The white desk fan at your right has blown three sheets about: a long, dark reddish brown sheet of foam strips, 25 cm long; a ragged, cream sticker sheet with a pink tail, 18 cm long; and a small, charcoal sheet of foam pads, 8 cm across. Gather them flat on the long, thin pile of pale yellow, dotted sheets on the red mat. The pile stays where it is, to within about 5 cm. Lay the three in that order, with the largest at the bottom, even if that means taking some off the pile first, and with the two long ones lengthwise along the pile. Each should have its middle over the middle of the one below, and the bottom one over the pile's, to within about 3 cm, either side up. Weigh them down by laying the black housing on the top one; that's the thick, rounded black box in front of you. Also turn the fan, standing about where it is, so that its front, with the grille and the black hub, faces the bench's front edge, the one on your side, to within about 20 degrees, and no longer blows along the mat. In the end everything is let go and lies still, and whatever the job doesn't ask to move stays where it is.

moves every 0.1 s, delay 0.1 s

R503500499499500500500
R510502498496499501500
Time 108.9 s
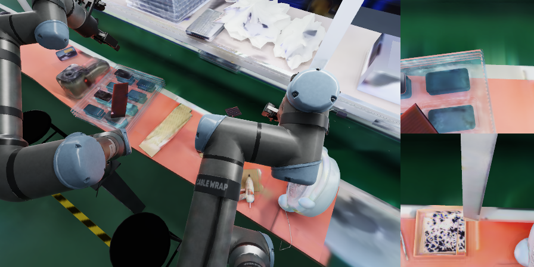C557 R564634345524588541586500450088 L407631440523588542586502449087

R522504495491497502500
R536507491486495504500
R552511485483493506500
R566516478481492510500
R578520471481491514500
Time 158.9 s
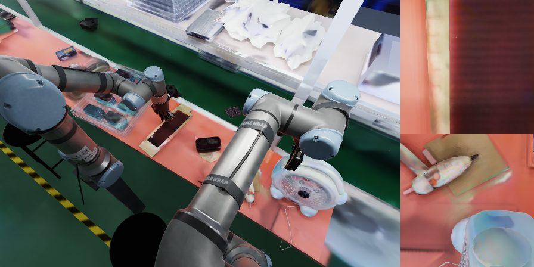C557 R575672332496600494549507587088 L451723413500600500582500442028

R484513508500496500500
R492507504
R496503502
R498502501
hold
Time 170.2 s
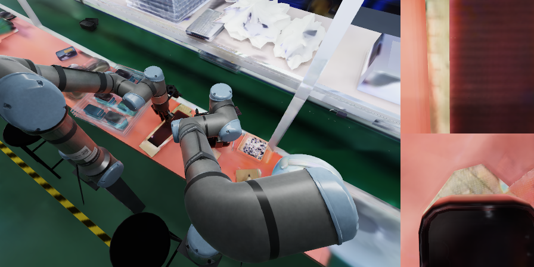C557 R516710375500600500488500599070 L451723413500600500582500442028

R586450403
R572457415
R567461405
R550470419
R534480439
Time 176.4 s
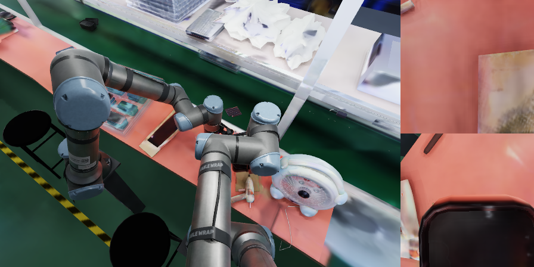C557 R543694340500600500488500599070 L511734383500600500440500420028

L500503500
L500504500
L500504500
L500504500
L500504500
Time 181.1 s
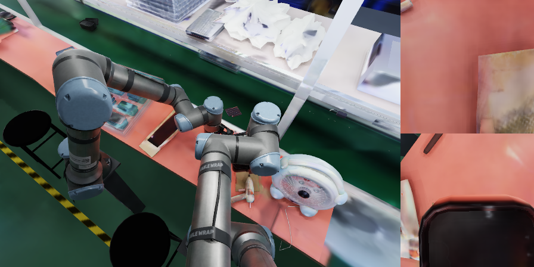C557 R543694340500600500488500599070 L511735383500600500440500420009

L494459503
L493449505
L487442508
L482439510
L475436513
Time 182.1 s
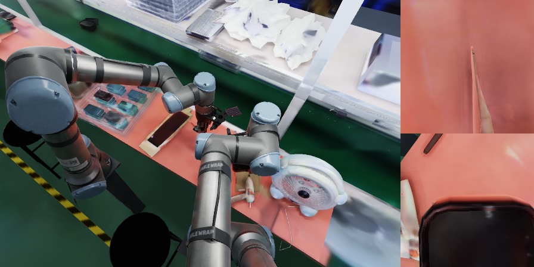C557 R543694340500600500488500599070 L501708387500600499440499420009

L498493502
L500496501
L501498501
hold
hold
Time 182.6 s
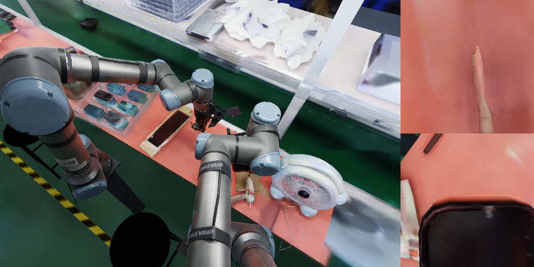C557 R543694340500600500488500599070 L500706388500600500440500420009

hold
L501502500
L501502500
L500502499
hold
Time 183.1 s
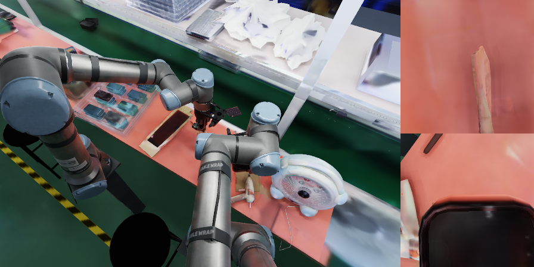C557 R543694340500600500488500599070 L500705388500600500440500420009

hold
hold
hold
hold
hold
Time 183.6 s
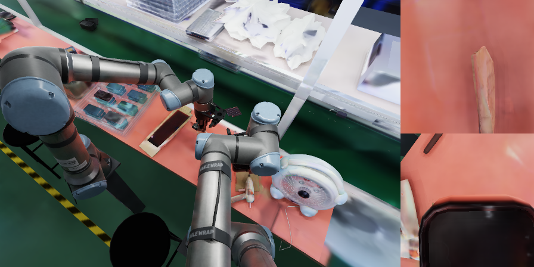C557 R543694340500600500488500599070 L501706388500600500440500420009

hold
hold
hold
hold
hold
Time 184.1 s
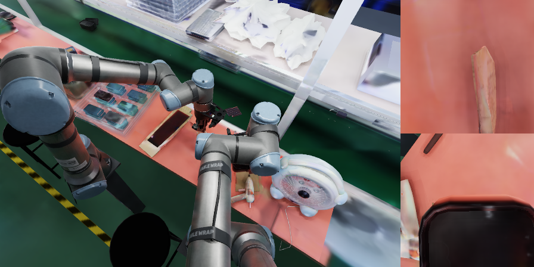C557 R543694340500600500488500599070 L500706388500600499440500420009

hold
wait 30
L500500501500499500491
L498500502500495500491
L495501504500490500491
L491501506500483500491
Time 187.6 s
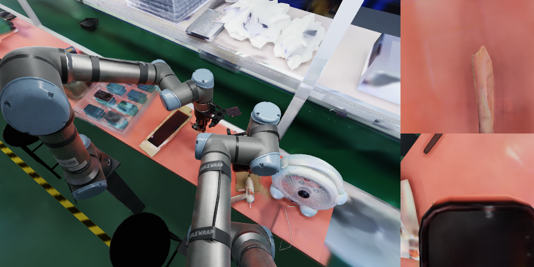C557 R543694340500600500488500599070 L500706388500600500440500420009

L487501508500476500491
L483501511500470500491
L480501513500464500491
L477501514500458500491
L475502515500454500491
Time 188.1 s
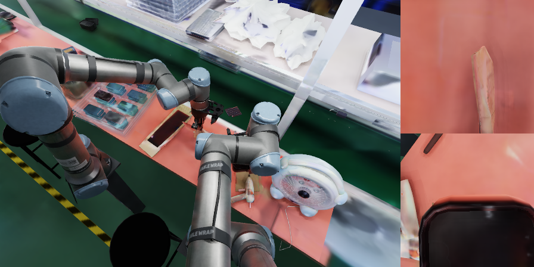C557 R543694340500600500488500599070 L496706391500600500464500407009

L473502515500451500491
L472502515500449500491
L471503515500447500491
L470503514500447500491
L471503513500447500491
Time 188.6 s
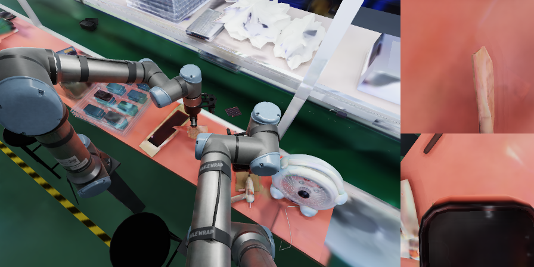C557 R543694340500600500488500599070 L489707395500600500508500400009

L471503512500449500491
L473503511500452500491
L475503510500456500491
L478503508500460500491
L481503507500466500491
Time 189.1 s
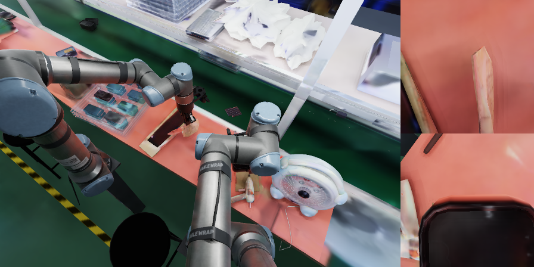C557 R543694340500600500488500599070 L480708399500600500561500421009

L484502505500472500491
L488502504500480500491
L492501502500487500491
L495500501500493500491
L497500500500496500491
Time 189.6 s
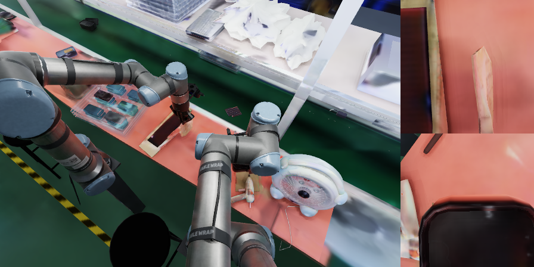C557 R543694340500600500488500599070 L476708401500600500580500440009

hold
hold
hold
hold
hold
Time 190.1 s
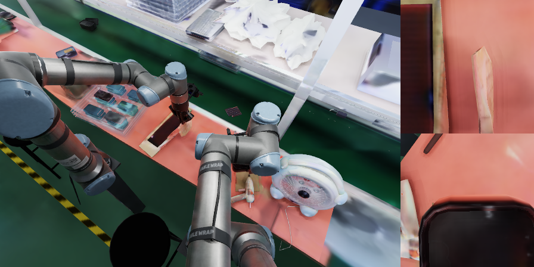C557 R543694340500600500488500599070 L476708401500600500582500443009

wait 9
L496502504
L491504507
L487506510
L484507512
L482507513
L481508513
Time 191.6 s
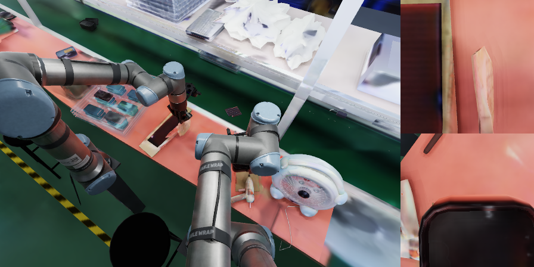C557 R543694340500600500488500599070 L473710403500600500582500442009

L482507512
L482507512
L482508513
L482508513
L481508514
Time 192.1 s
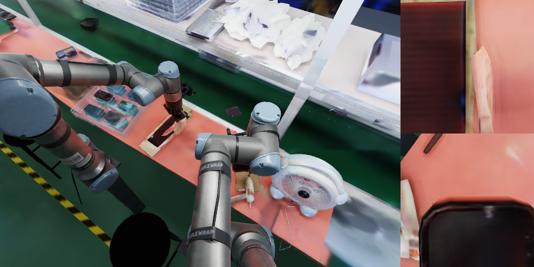C557 R543694340500600500488500599070 L468712407500600500582500442009

L481508514
L481508514
L485506511
L485507511
L485509511
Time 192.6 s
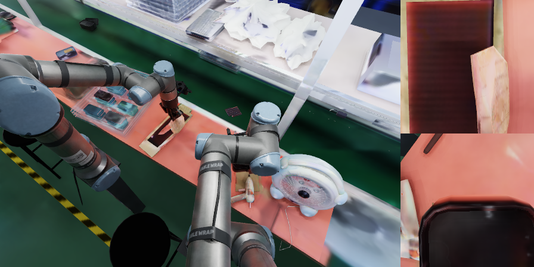C557 R543694340500600500488500599070 L462714411500600500582500442009

L484510511
L483511512
L482512512
L486510509
L487512509
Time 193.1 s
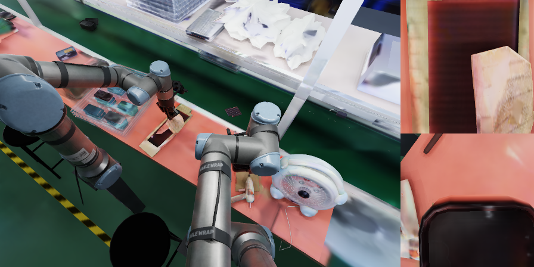C557 R543694340500600500488500599070 L458717414500600500582500442009

L488514508
L488517508
L488519508
L488519508
L489521508
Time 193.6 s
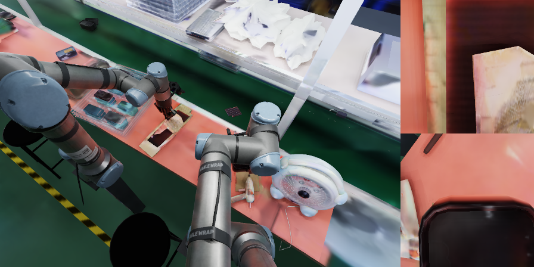C557 R543694340500600500488500599070 L454721416500600500582500442009

L489522507
L490523506
L491523505
L492522505
L493521504
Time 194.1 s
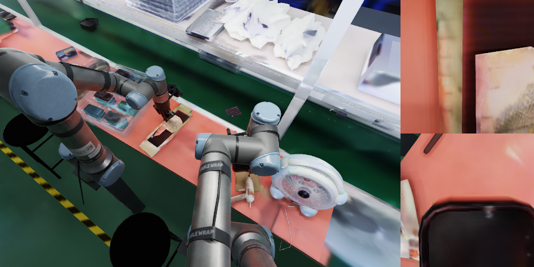C557 R543694340500600500488500599070 L451727419500600500582500442009

L495516503500500500519
L497511502500500500519
L498507501500500500519
L499504500500500500519
L499502500500500500510
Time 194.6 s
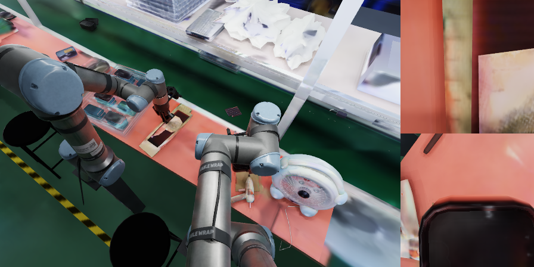C557 R543694340500600500488500599070 L450732420500600500582500442023

hold
hold
hold
hold
hold
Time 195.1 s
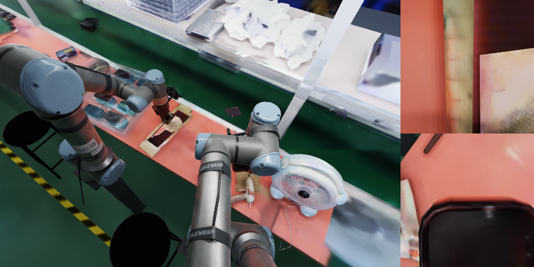C557 R543694340500600500488500599070 L450732420500600500582500442028

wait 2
L504489501
L507479502
L521459506
L534443509
L531451508
L524463506
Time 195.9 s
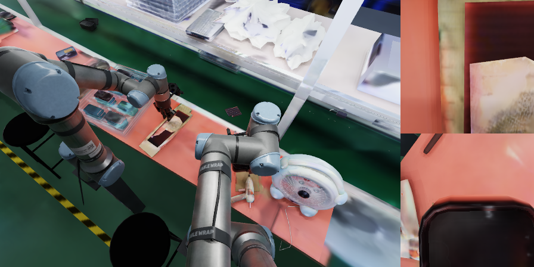C557 R543694340500600500488500599070 L452727420500600500582500442028

L515477503
L508488501
L505493501
L502497500
L501499500
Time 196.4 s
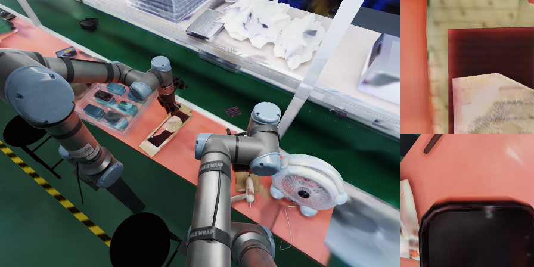C557 R543694340500600500488500599070 L458717422500600500582500442028

hold
hold
L499502500
L499502500
L498502500
L499501500
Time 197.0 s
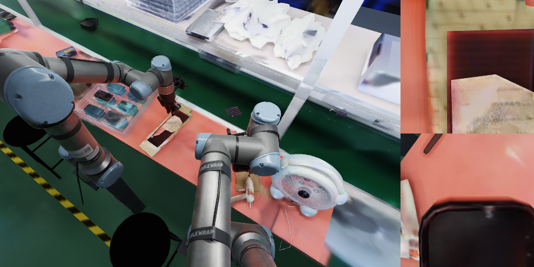C557 R543694340500600500488500599070 L459717422501600500582500442028

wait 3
L501500501
L506501502502497500500
L513502505504494500500
L523502509507490499500
L532502511509486497500
L542503513511482495500
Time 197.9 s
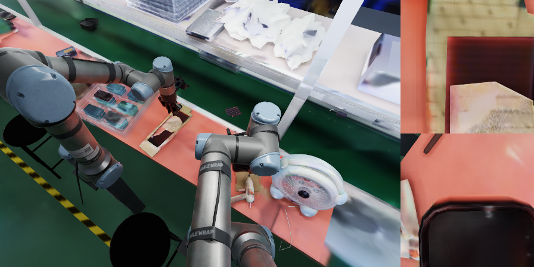C557 R543694340500600500488500599070 L461718423500600503584501446028

L550503513513478493500
L558503512514475491500
L564502510515473489500
L569502507515472486500
L572501503514471484500
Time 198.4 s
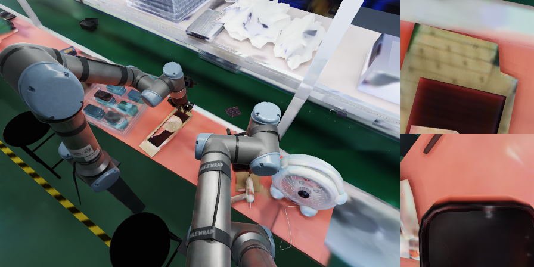C557 R543694340500600500488500599070 L475719427505598517594501467028

L574501498513471481500
L573500494512471480500
L570499490510473479500
L566499487509475479500
L559499485507478479500
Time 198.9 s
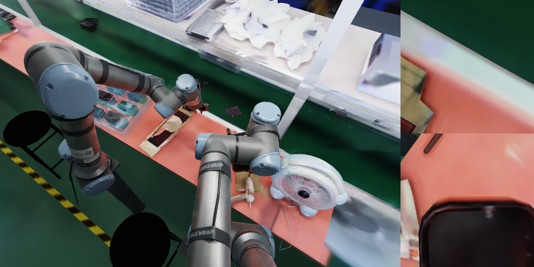C557 R543694340500600500488500599070 L497719427515593533599485495028

L551499484505481481500
L541499486504484484500
L530499488502489488500
L520499492501493492500
L512499495501496495500
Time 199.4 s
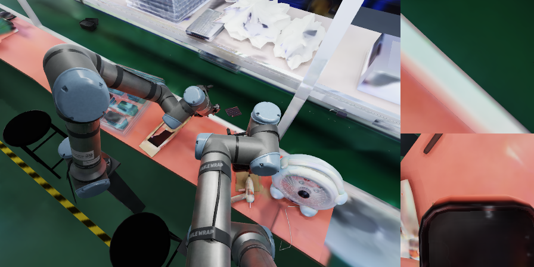C557 R543694340500600500488500599070 L511719423525588541594468512028

L507499497501498497500
L504499499
L502499499
hold
hold
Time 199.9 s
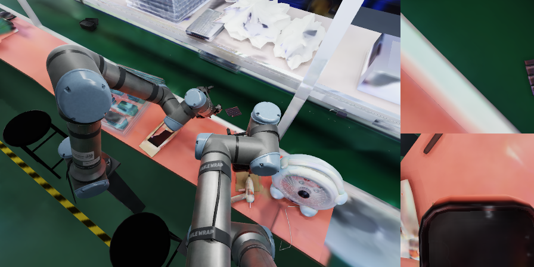C557 R543694340500600500488500599070 L513719422526586543592465515028

hold
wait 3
L506498505503499498500
L517491516510498493500
L528485524517496487500
L530481526519495486500
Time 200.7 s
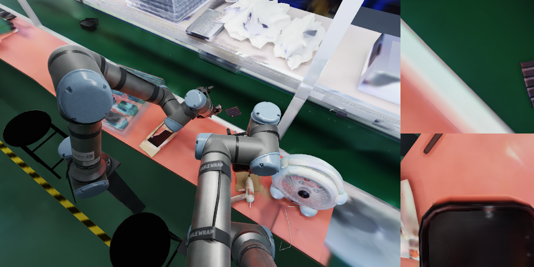C557 R543694340500600500488500599070 L514718423528584546592462514028

L524484520515496488500
L515489513510497492500
L508493507506498495500
L504496504503499498500
L503498502
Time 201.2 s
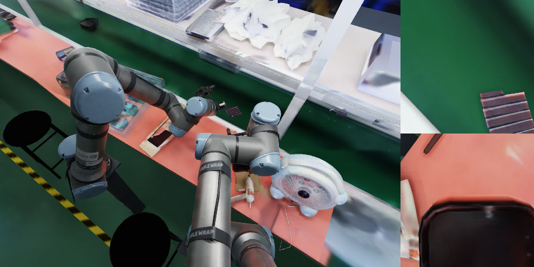C557 R543694340500600500488500599070 L521715428534574558586451511028

L502499502
hold
hold
hold
hold
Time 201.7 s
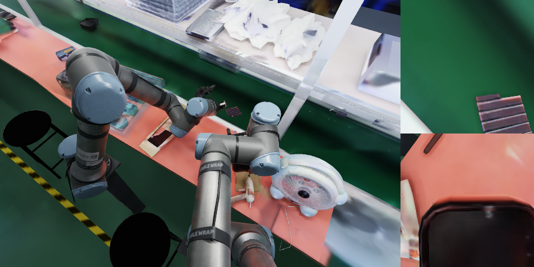C557 R543694340500600500488500599070 L521714429535573559586450511028

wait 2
L501502500
L504505503497500501500
L510511506495500503500
L516518511491500505500
L522525515488500508500
L526530518484499510500
L528534519481499511500
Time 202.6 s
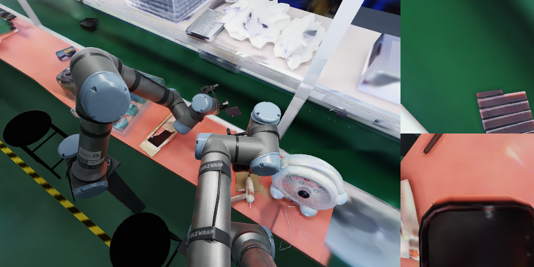C557 R543694340500600500488500599070 L525718431532578554588455514028

L529536520479498512500
L527536520477497513500
L524534519475496513500
L520531517474495514500
L516528514474495513500
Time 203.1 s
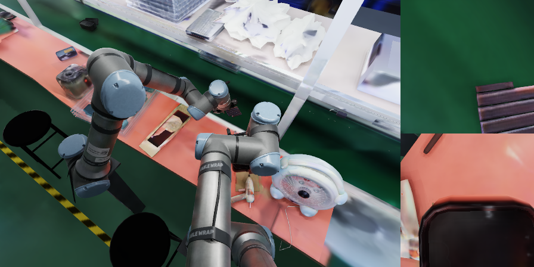C557 R543694340500600500488500599070 L533728436521590538592469523028

L512523512475494513500
L509519509477494512500
L506514507479494511500
L503510505481495509500
L501507503484495508500
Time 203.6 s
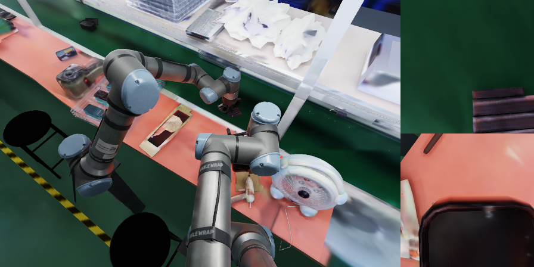C557 R543694340500600500488500599070 L537735440506599512593490534028

L500504502488496506500
L500502501493497504500
L500501501496498502500
hold
hold
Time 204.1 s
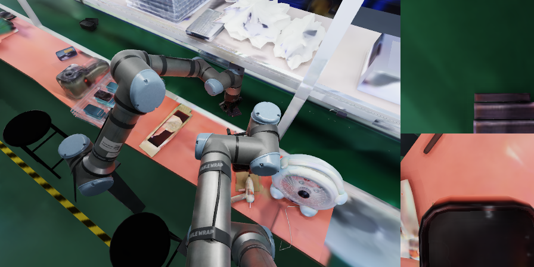C557 R543694340500600500488500599070 L537737441500600501592500538028

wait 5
L500501500
L499502499
L499503499
L499504499
L499504499
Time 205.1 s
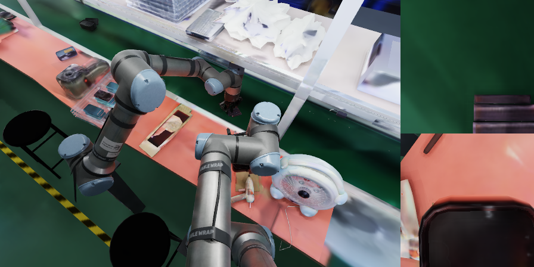C557 R543694340500600500488500599070 L537737441500600500592500539028

L498504499
L498504498
L498504498
L499503499
L499503499
